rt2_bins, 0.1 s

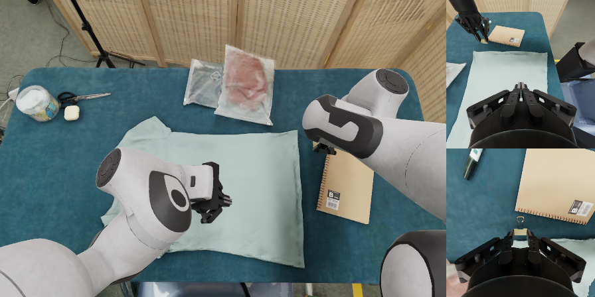R 597 -298 58, 0 13 -99, -100 3 0, 29. L 383 -28 146, 3 -58 -81, -100 -5 0, 1. Camera 246 -31 853, 36 2 -93, 7 -100 0

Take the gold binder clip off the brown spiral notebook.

0 134 129 127 102 129 127 255 128 128 128 128 128 128 255
